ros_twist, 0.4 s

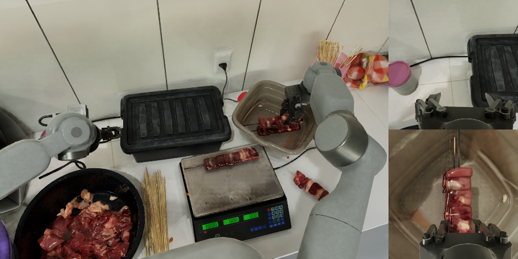R 630 -591 88, 20 2 -98, 98 -6 20, 43. L 624 101 254, 59 -7 -81, -12 -99 0, 88. Camera 72 -49 972, 56 -16 -81, -26 -96 0

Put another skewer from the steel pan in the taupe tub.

right_twist: {linear: {x: -0.003, y: -0.001, z: -0.037}, angular: {x: 0.00, y: 0.00, z: 0.00}}
right_gripper: {position: 0.028}
left_twist: {linear: {x: 0.000, y: 0.000, z: 0.000}, angular: {x: 0.00, y: 0.00, z: 0.00}}
left_gripper: {position: 0.089}
